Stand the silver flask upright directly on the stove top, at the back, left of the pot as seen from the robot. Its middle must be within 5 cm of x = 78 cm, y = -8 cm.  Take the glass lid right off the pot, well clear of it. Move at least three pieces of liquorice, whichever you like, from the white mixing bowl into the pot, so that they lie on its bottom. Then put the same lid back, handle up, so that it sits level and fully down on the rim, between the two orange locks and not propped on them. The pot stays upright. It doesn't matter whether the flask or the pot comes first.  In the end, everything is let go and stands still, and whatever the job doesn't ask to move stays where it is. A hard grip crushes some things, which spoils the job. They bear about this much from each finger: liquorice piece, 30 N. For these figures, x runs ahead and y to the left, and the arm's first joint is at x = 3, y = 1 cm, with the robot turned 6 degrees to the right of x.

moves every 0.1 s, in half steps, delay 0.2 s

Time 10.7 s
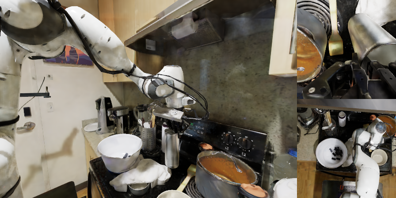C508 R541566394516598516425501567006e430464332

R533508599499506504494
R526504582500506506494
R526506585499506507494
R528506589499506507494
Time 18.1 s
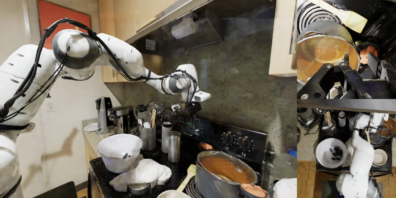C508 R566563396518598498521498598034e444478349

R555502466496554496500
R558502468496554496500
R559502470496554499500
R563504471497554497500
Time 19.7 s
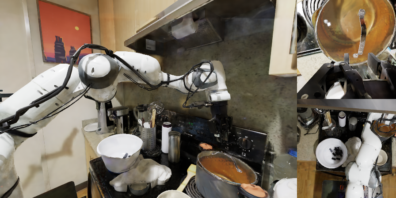C508 R584561371506598483591501541034e462496351

R525508514500508497500
R521510519
R517510523
R514508523
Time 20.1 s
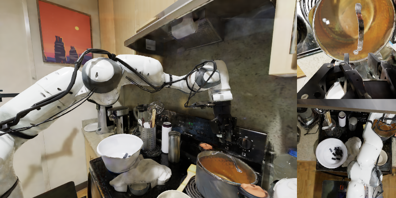C508 R586561369505598482594501534034e464500350

R514508523
R512506519
R511502515
R508496509
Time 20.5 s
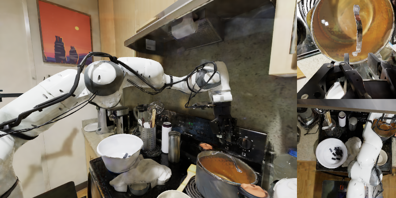C508 R587563370505598482594501534034e466502350

R504492504
R501492499
R500494497
R497498497
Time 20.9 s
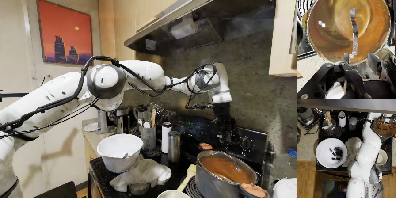C508 R588563372507598481594500534034e467505350

hold
R496500499
R496500502
R496500502
R496500502
R497500500
R497500500
R497500500
hold
R499520501
R500540503500498500500
R502562504500496500500
R507570507499494499500
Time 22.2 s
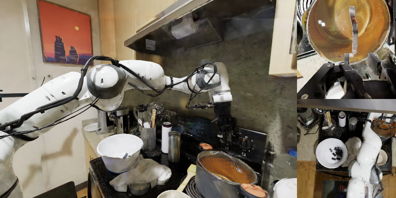C508 R588563371506598481594500534034e467505350

R509566508500494497500
R512558508498494496500
R512548505498494496500
R512540505498494496500
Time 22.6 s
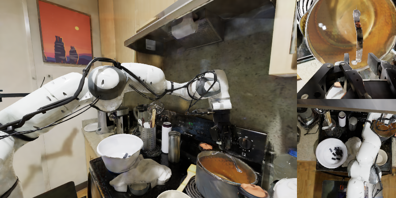C508 R588571371505598481594502534034e467505351

R512530505500494497500
R512526505501494496500
R512526505501494496500
R512526505501494496500
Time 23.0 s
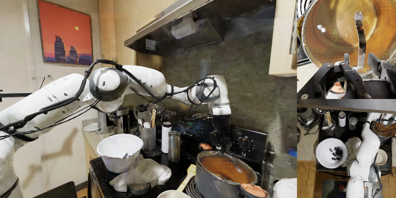C508 R588577372505598481594502534034e467507352

R510528506501494496500
R510526506498494496500
R510520506498494496500
R510516506498494496500
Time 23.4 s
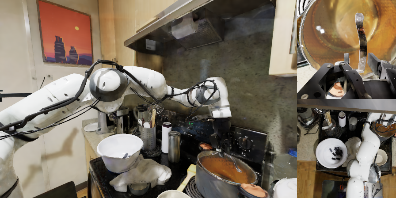C508 R588579371505598481594502534034e467507352

R512510505500494494500
R512508505501496496500
R510508504501496496500
R510506504
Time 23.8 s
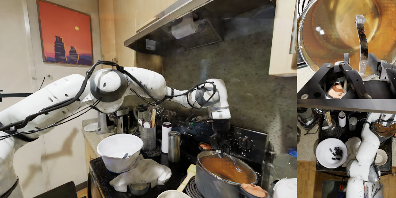C508 R588581372505598481594502535034e467507353

R507506504
R504506504
R503504503
hold
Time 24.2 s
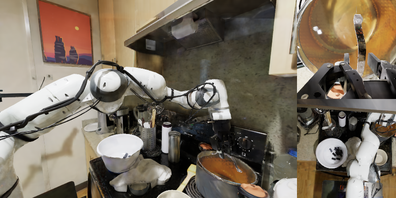C508 R589581372507598481593500536034e467507353

hold
hold
R500500500500500500466
R500500500500500500466
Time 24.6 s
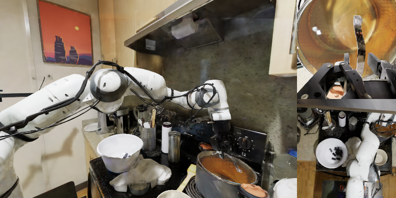C508 R589582372507598481593500536034e467507353

R500500500500500500469
R500500500500500500478
R500500500500500500487
R500500500500500500487
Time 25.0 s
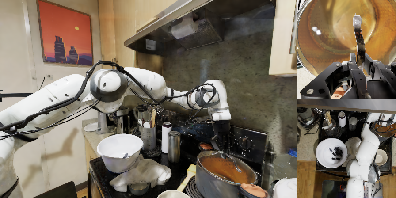C508 R589582372507598481593500536013e467507353

R500500500500500500487
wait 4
R499476499
R499452499
R499432499
R499412499
R498416496
R498428493
R501446490
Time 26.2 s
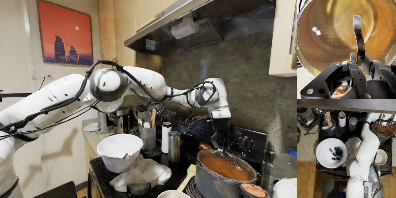C508 R589578373507598482593500537013e466507353

R501458490
R499464489
R501464490
R501466490
